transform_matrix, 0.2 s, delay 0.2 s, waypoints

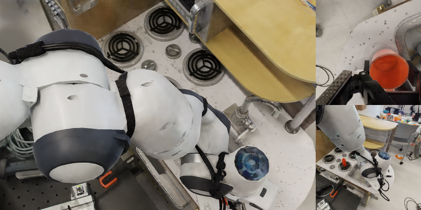R 535 -301 30, 0 0 -100, 34 94 0, 58. Camera 267 -369 1144, 22 32 -92, 83 -55 0
matrix: -0.941 0.338 -0.002 0.535 0.338 0.941 0.001 -0.301 0.002 0.000 -1.000 0.030; gripper: 0.058

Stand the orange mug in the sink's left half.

matrix: -0.944 0.330 -0.004 0.528 0.330 0.944 -0.002 -0.297 0.003 -0.003 -1.000 0.046; gripper: 0.018
